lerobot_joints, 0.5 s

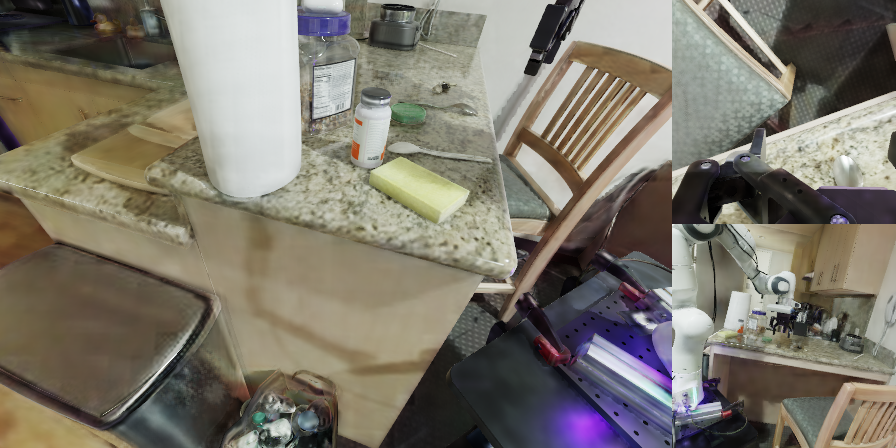R joints 2 -14 -8 -136 -6 123 -23, 465 -61 101, 3 -7 -100, -34 94 -8, 88. Camera 100 571 238, 64 -38 -66, -47 -88 6
{"j1.pos": 1.9, "j2.pos": -14.2, "j3.pos": -7.5, "j4.pos": -135.9, "j5.pos": -6.0, "j6.pos": 123.2, "j7.pos": -23.2, "grip.pos": 100}

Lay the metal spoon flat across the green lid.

{"j1.pos": 8.1, "j2.pos": 4.5, "j3.pos": -3.2, "j4.pos": -117.5, "j5.pos": 0.5, "j6.pos": 121.6, "j7.pos": -39.0, "grip.pos": 100}
